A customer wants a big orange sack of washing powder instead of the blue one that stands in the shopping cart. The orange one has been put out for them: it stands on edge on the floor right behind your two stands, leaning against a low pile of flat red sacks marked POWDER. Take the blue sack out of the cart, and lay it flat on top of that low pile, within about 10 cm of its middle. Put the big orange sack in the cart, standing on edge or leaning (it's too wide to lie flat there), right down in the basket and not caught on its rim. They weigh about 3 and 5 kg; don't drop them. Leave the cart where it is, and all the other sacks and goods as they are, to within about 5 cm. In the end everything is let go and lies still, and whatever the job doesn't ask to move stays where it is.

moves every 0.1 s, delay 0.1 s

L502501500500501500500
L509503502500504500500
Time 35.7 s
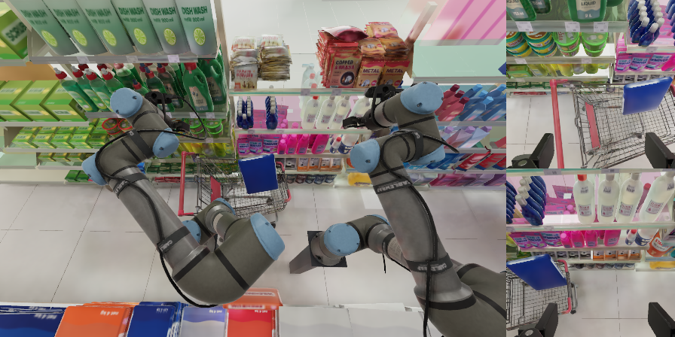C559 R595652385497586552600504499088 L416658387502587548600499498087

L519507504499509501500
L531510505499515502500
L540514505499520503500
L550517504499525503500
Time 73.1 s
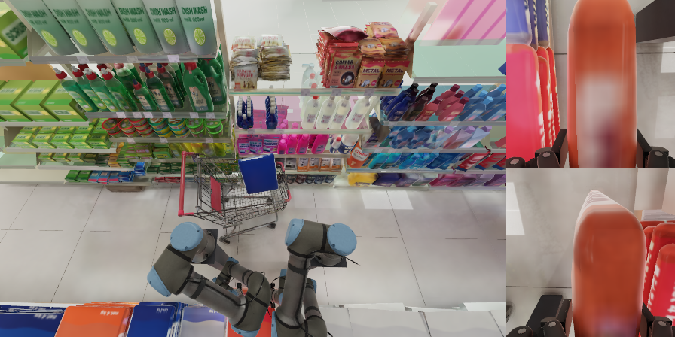C559 R516923241474596506497506400062 L466924242505600505503495600062

R524474498498509500490 L525474512498509500490
R528472498498511500490 L529472517497511500490
R531468500498515500490 L535469526497515500490
R532467502498517500490 L537467532498517500490
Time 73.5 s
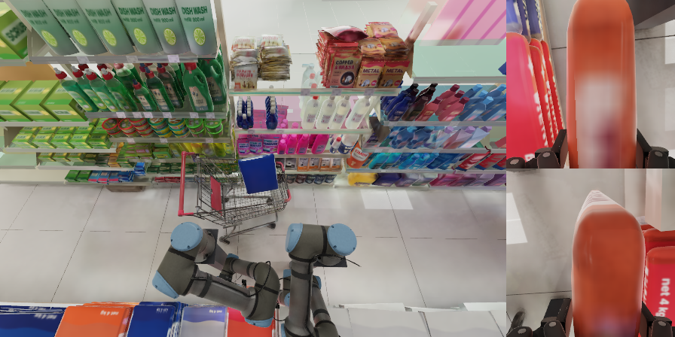C559 R525913241474596508484503401063 L476914248505600501516498599062

R527465505498520500490 L536465540499520500490
R523465508498521500490 L533465543499521500490
R513465512499522500490 L527465548498522500490
R508465514499522500490 L524464549498522500490
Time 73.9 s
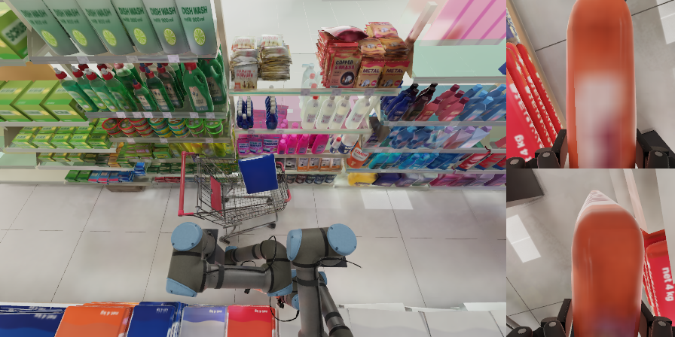C559 R533902244476597511462502407062 L487903261505600499538499593062

R499464518500522500490 L517463552499522500490
R495463519499522500490 L516463552500522499490
R489463522499522501490 L511464553500522499490
R485464524499522501490 L510464553500522500490
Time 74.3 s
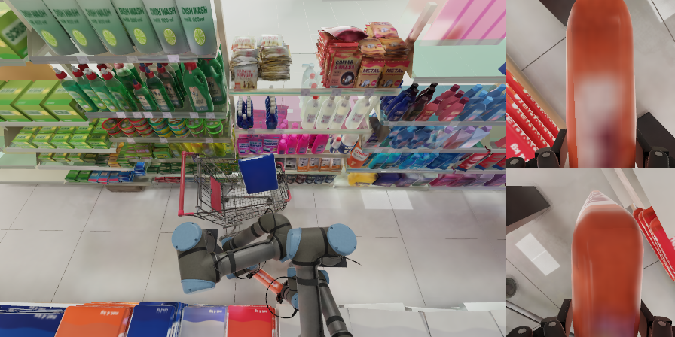C559 R533889250480597517439501421062 L493890279504600497562500579062

R481464526500522500490 L508463553500522500490
R478464527500522500490 L507463553500522500490
R476464528500522500490 L507464552499522500490
R474465528500523500490 L507465551499522500490
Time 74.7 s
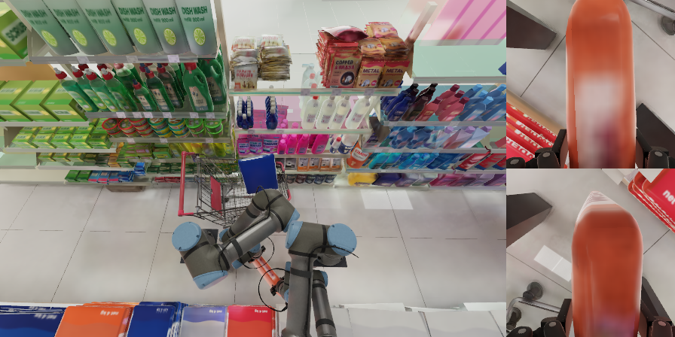C559 R526875261485596522418500443062 L497876301502600495583501556062

R472466527500523500490 L508467547500523500490
R473468528500523500490 L509468545500522499490
R474471525500522500490 L511471540500522500490
R475473524500522500490 L512473536500522500490
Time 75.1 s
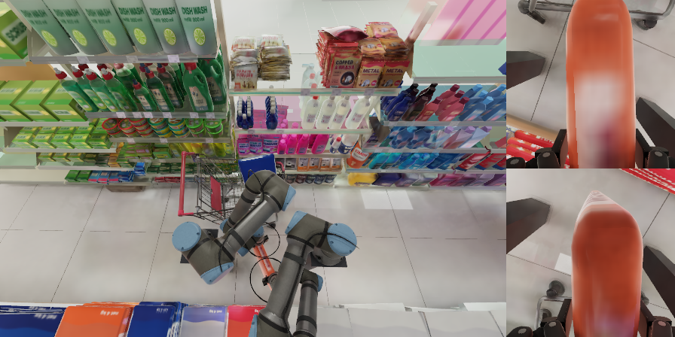C559 R516864271492597525405501469062 L500864317501600494595501531062

R478475518500523500490 L516476527500523500490
R480476515500523501490 L519477522500523500490
R485471507500521500490 L522472511500521500490
R489466502500519500490 L523466504500519500490
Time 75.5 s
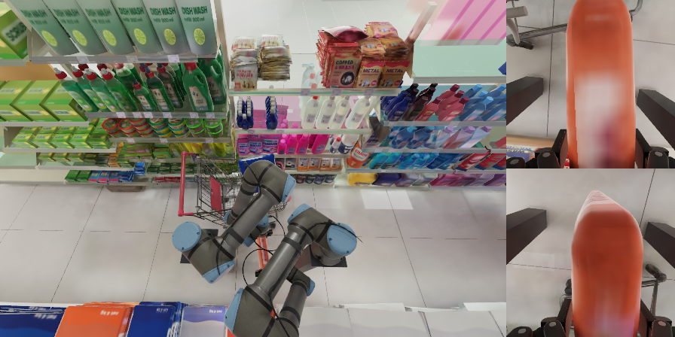C559 R509855277499596526400500496062 L506856326499600495600501503062

R495453494500513500490 L518454494500513499490
R496446491500509501490 L512446490500509500490
R499438489500503500490 L504438489500503500490
R498436490 L500436490
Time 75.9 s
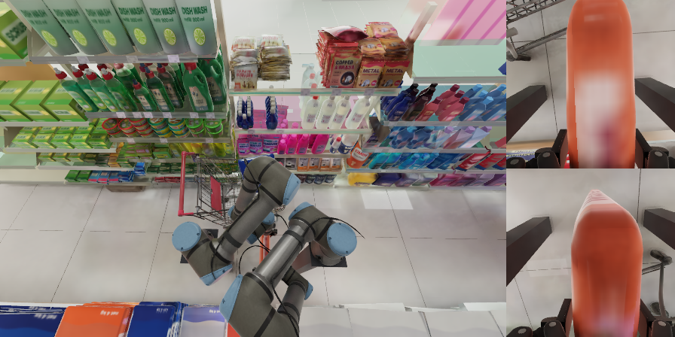C559 R508840275503596526400500509062 L510841323499600495600501491062

R500434492500497500490 L495434493500497500490
R500434493499495500490 L493435494500495500490
R501435496500493500490 L489435496500493500490
R500436497500492500490 L488436497500492499490
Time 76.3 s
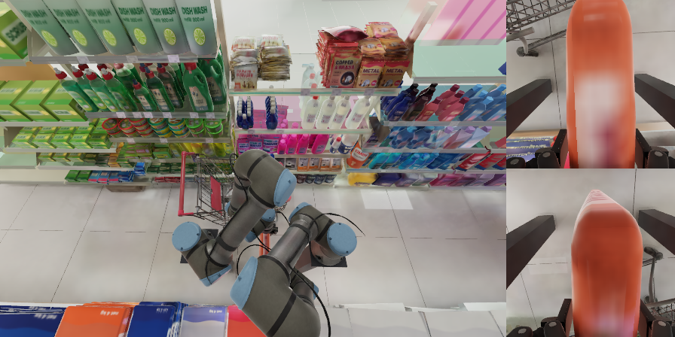C559 R507817272502596526400501505062 L509817321498600494600501494062

R501439499500491501490 L486438499500491499490
R502441501499490500490 L485441500500490500490
R502444503500489500490 L484444502500489500490
R503446504500488500490 L483446502501488500490
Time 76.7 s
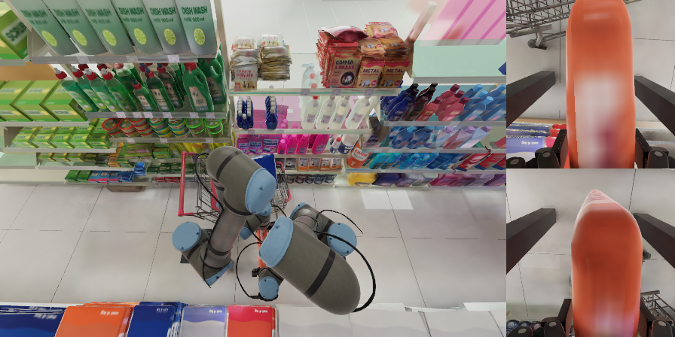C559 R508792272499596526400501492062 L503793320499600494600501507062

R503449506500487501490 L482450503501487500490
R503451507499487501490 L482452504501487500490
R503454510500486500490 L481454505500486500490
R504456511500485500490 L481455505500485500490
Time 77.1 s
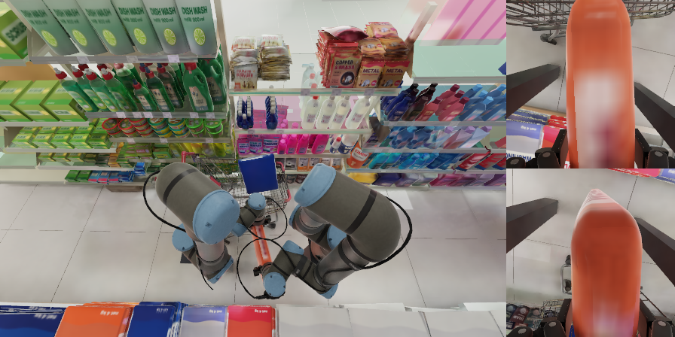C559 R509775275494596526403500476062 L496775322500600494597501524062

R505457514500484500490 L479456505500484500490
R505457515499483500490 L479457505500483500490
R504458519499482500490 L477458506501482499490
R505459521499481500490 L477459506500480500490
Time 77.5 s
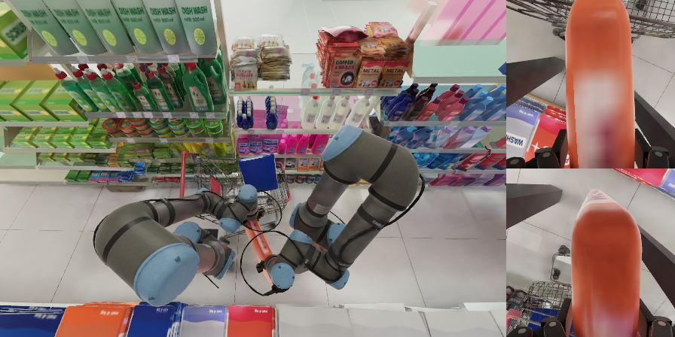C559 R511759280489597524410501456062 L488760323501600494590502544062

R505459525500479501490 L476459507501479500490
R505459527500478501490 L476460506500478500490
R503460530500478501490 L476461507501478499490
R502461531499478500490 L477461507501478500490
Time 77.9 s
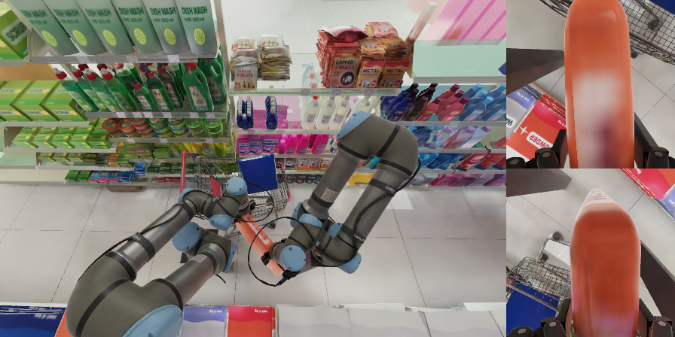C559 R513747289484596521423501436062 L481748325502600495577502563062

R501463534499478500490 L478462508501478500490
R501463536499478500490 L479463508501477500490
R500464538499478501490 L481465509501478499490
R500464538499479501490 L483465509501478500490
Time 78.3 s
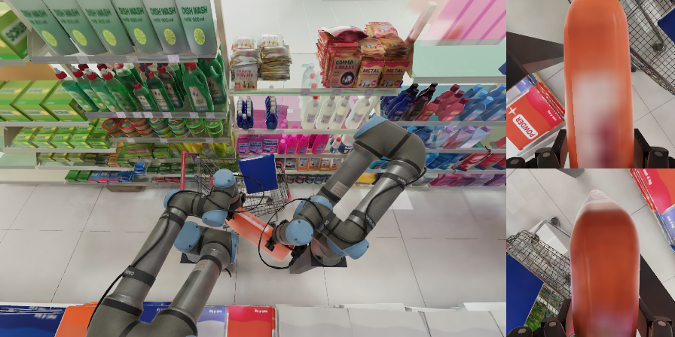C559 R514734301479597516444501417062 L473735327504600496557501582062

R498467538499480501490 L485467510500480500490
R498468536499481500490 L486468510500481500490
R497471536499482500490 L488471511501482500490
R497471536500483500490 L489471511501483500490
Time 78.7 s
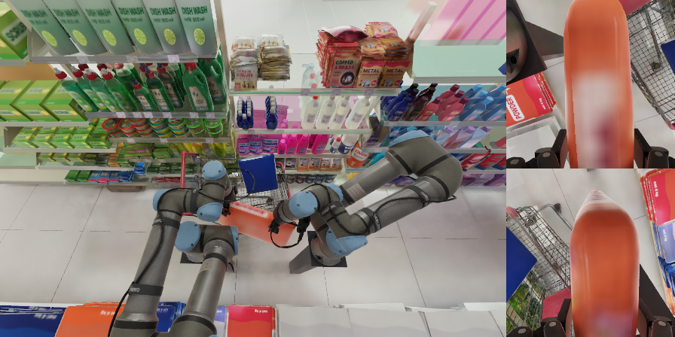C559 R514722317476597509469501405062 L467723330506600496532502595062

R496472538500484500490 L490471513501483501490
R496470539500484501490 L491470515501483500490
R496468543499484500490 L493469518501483501490
R496466546499484500490 L494467521501483500490
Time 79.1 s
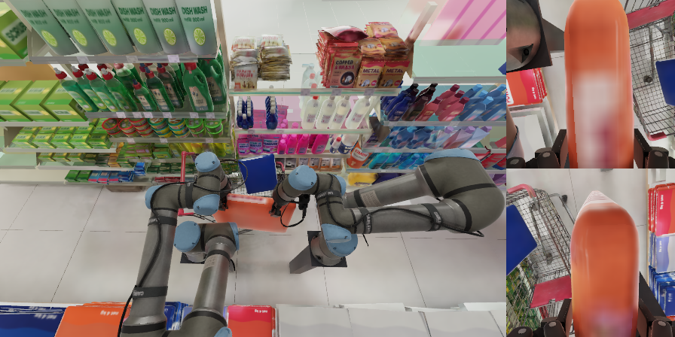C559 R514712331475597503489501401062 L465714335507600498512502599062

R496464551500485500490 L495465526501484500490
R497463553500485500490 L497464530501486499490
R499463551500489500490 L500465533501489500490
R501465547500491500490 L501467534500492500490
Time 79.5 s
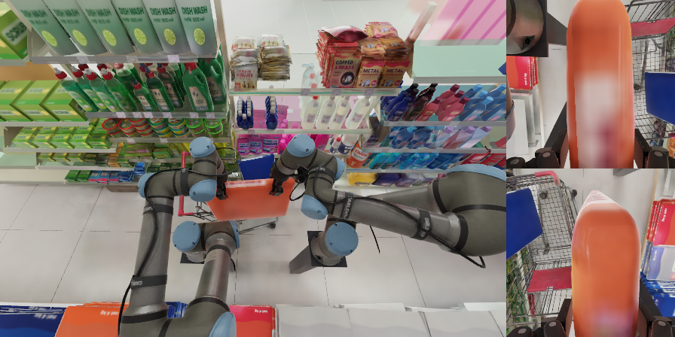C559 R513700349476597498507500400062 L464702344508600499494501600062

R503470540501496500490 L503472532501495500490
R503473535 L503475531501497499490
R504479526 L503481526
R503482522 L503483523
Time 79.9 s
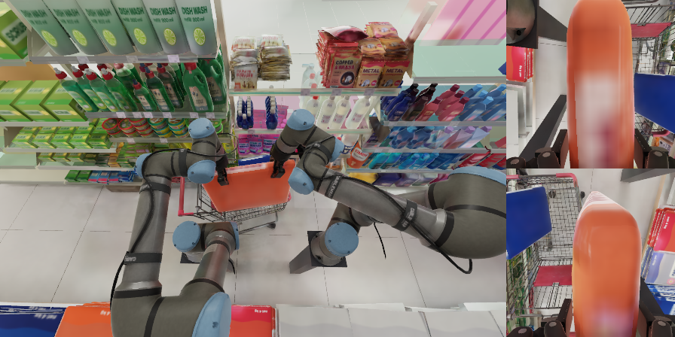C559 R514692360477597497511500401062 L465694354508600499489501599062

R502488512 L502490513
R500493506 L500494507
R500496500 L499498501
R499496501 L499498501
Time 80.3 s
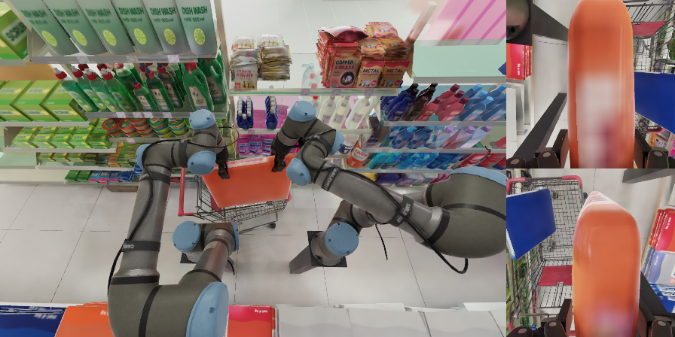C559 R515689365477597497511500401062 L466691358509600499489501599062

R499496501 L499498501
R499497501 L499498501
R499496501 L499498501
R499496501 L499498501
R498500505 L498502505
R496503510500499500490 L497506509
R495506514 L496509512
R495506514 L495508512501499500490
R495506515501499501490 L496508512
R495506515 L496509512500498499490
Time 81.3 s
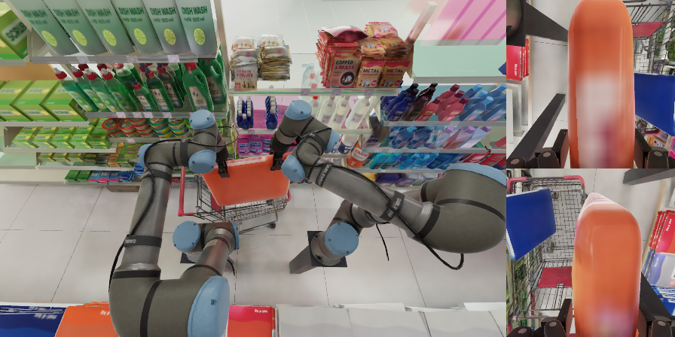C559 R513693369478598496512499401062 L465695362509600500488501599062

R495506515501498500490 L496509512
R494505515 L496509511
R496502511 L497505509
R496503510 L497507508501499500490
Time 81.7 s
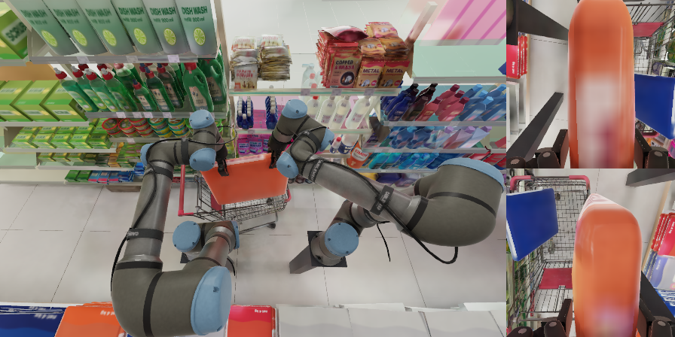C559 R512696373479598496514499401062 L464698365509600499487502599062

R496505510 L497509507
R495508512501499501490 L496512510
R496509512 L497512510
R496509512 L497512510501499499490
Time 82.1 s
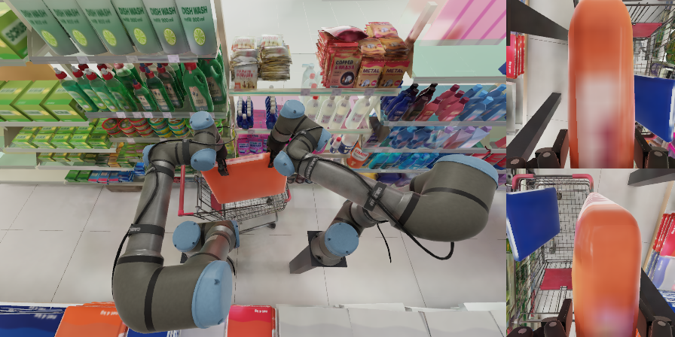C559 R511700377479598496515499401062 L463702368510600500486502599062

R496510512 L497512510
R496509512501499500490 L497512509
R496509512 L497512510
R497505509 L498508507
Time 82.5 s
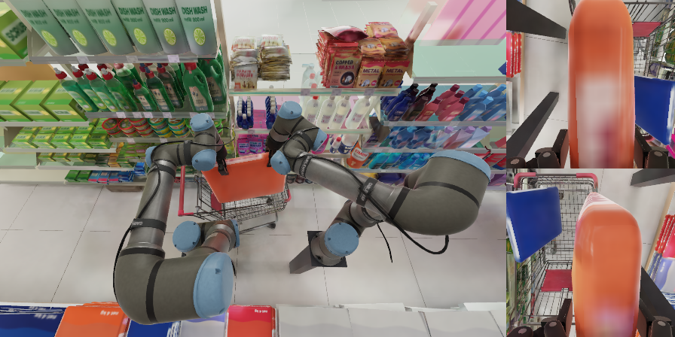C559 R510704380480598496516499401062 L462707371511599500485501599062

R497505509 L498508507
R497507508 L498510506500499500490
R496511510 L498514507
R496511509 L498514507
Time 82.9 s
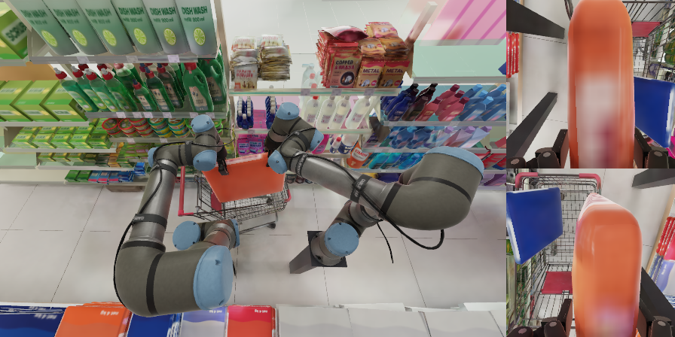C559 R510709383480598496516499401062 L461711374511599500484502599062

R496511510 L498514508
R496510509501499501490 L498514508501499499490
R496510510 L498514508
R497510509 L498513507
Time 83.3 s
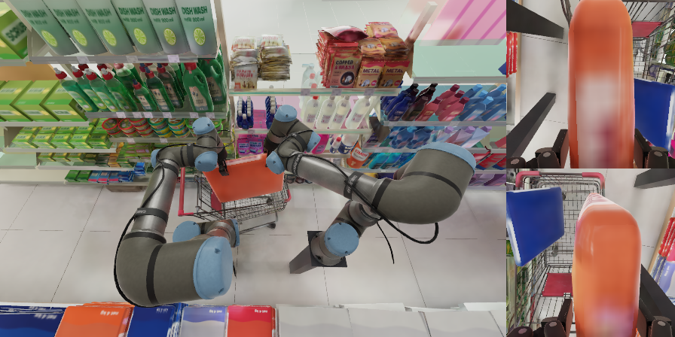C559 R509713385481598496517499401062 L460716376511599500483501599062

R497507507 L498508506
R497507506 L498509505
R498508506 L499511506
R498512507 L499515507
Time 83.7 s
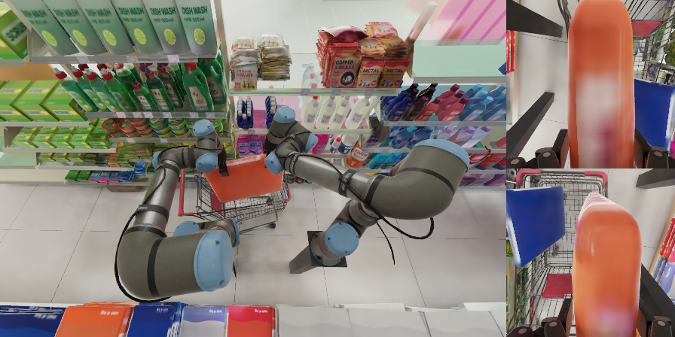C559 R508718387481598496517499402062 L460721378512599501483501599062

R498512507501500500490 L499514507
R497512507 L498514506
R497512507 L498514506
R497512507 L498514506
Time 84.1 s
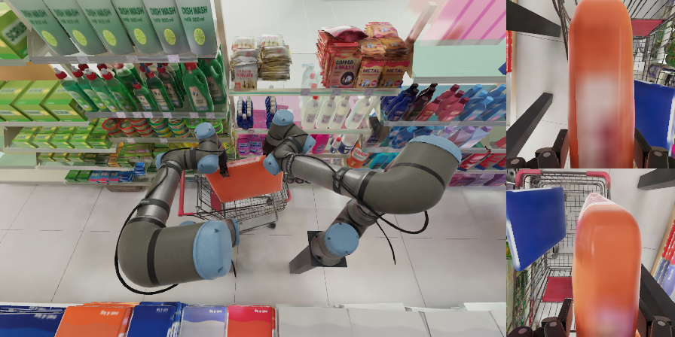C559 R508723389481598496517499402062 L460726379512599501483501599062

R497512507 L499514507501500499490
R497507506 L499510505
R498507505 L499510504
R498508505 L499511504
